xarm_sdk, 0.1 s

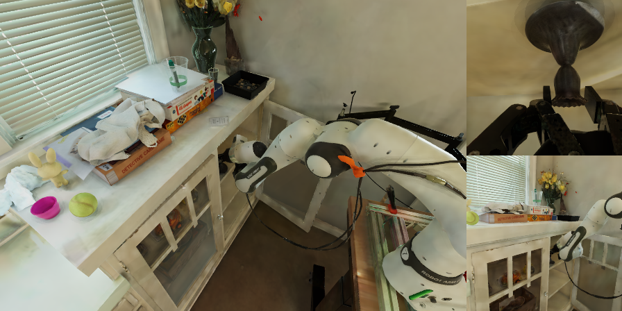R 749 -396 99, 67 -36 -65, 46 89 -1, 41. Camera 427 396 932, 21 -69 -69, -96 -29 0
arm.set_servo_cartesian([749.1, -396.0, 98.7, -178.8, 49.2, 153.6])
arm.set_gripper_position(394)

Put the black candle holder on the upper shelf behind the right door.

arm.set_servo_cartesian([753.6, -400.6, 84.3, -179.7, 49.6, 152.4])
arm.set_gripper_position(5)
